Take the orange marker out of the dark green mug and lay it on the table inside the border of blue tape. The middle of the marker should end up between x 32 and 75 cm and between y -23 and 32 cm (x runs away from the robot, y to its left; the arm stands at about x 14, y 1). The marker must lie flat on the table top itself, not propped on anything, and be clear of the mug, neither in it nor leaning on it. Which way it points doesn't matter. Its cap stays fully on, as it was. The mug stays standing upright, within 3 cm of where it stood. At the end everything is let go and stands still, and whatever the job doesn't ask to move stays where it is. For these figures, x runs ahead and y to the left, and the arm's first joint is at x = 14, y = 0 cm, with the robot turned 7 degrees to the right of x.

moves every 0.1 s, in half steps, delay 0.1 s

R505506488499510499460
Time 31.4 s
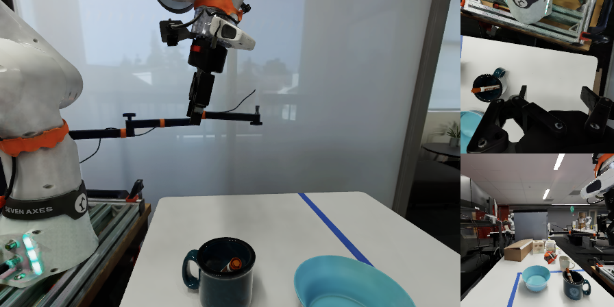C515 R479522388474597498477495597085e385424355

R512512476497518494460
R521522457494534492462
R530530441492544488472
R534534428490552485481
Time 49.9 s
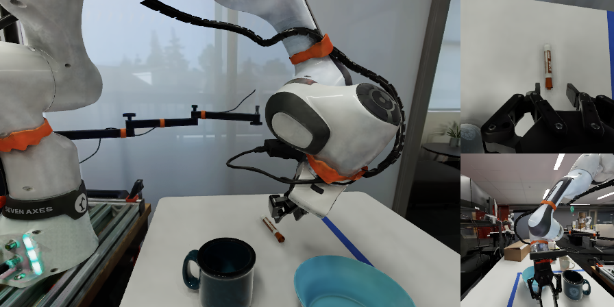C515 R535575383483579558596500527045e465435348

hold
hold
hold
hold
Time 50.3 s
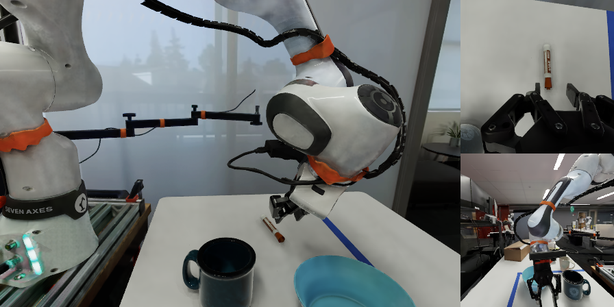C515 R535576383483579559596500527045e465435348

hold
hold
hold
hold
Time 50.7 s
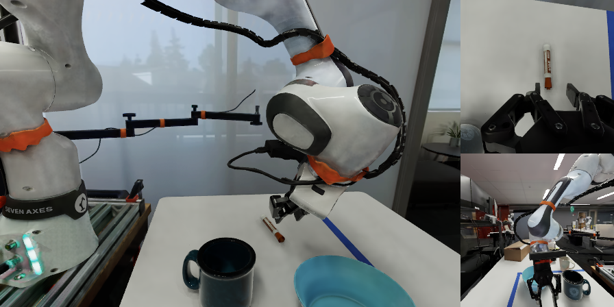C515 R535576383483579559596500527045e465435348

hold
hold
hold
hold
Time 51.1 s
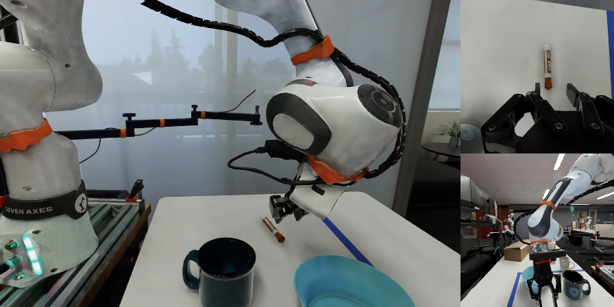C515 R535576383483579559596500527045e465435348

hold
hold
hold
hold
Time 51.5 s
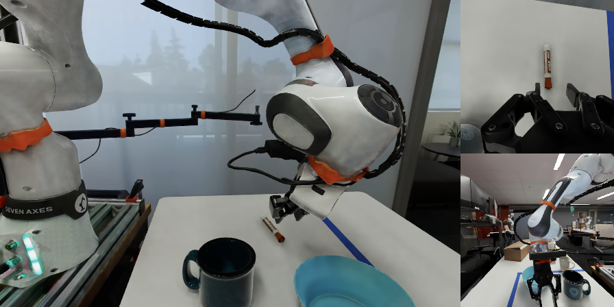C515 R535576383483579559596500527045e465435348

done
